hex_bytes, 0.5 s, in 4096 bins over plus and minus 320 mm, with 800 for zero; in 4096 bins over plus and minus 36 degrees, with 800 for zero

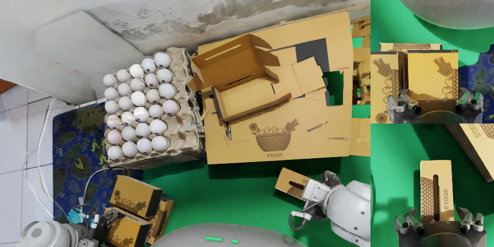R -8 898 0, -23 97 11, 42 0 91, 79. L -586 860 -114, 1 100 -1, -31 0 -95, 87. Camera 974, -38 90 22, 92 39 0

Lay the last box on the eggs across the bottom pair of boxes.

80080080080080080031A7FB80183E8007F97FB24C
